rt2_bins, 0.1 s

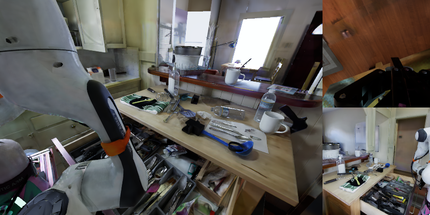R 162 -384 -132, 13 -6 -99, 27 96 -3, 0. Camera 177 -527 415, 60 66 -45, 75 -66 3

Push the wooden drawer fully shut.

0 136 129 128 127 126 129 255
